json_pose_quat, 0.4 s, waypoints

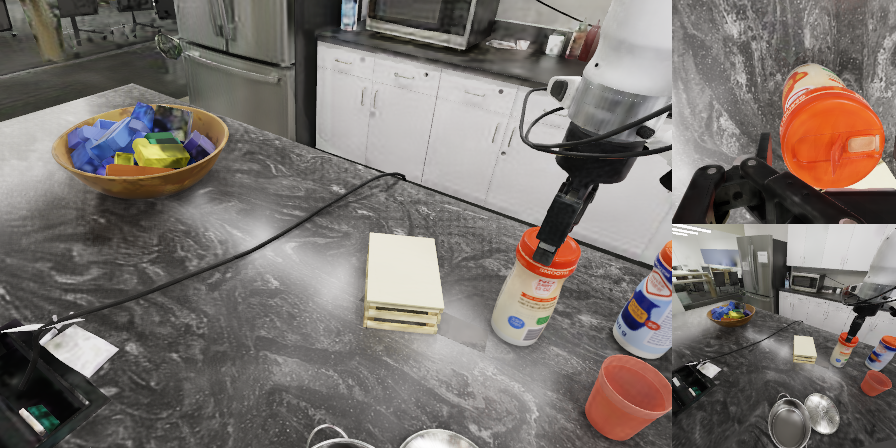R 383 22 168, 1 0 -100, 9 100 0, 87. Camera 387 559 517, 42 -68 -59, -83 -56 5
{"arm": {"position": [0.383, 0.022, 0.168], "rotation": [0.007, 0.047, 0.999, 0.001], "gripper": 0.087}}

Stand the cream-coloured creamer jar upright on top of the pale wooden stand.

{"arm": {"position": [0.386, 0.022, 0.139], "rotation": [0.002, 0.046, 0.999, 0.001], "gripper": 0.088}}
